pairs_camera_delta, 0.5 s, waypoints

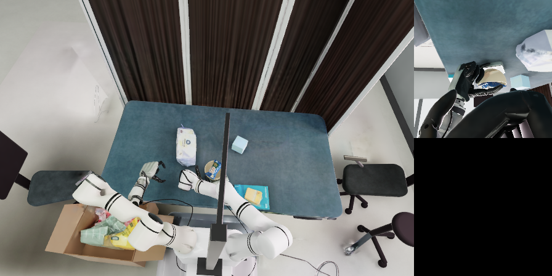R -35 196 1428, 20 -76 62, 47 63 62, 101, tips -37 70 136, -50 155 140, -42 81 86, -56 78 70, -70 82 52. L -229 192 1321, 76 27 59, -9 -86 50, 68, tips 16 81 130, 35 138 146, 30 83 81, 46 89 70, 65 85 63. Camera 1376, 2 -53 -85

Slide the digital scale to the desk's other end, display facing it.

R: position x=+60 y=-28 z=+17 rotation rx=+0.2 ry=+3.4 rz=+5.2 grip=-1 thumb thumb_x=+0 thumb_y=+0 thumb_z=+0 | L: position x=+0 y=+0 z=+0 grip=-3 thumb thumb_x=+0 thumb_y=+0 thumb_z=+0 index index_x=+0 index_y=+0 index_z=+0
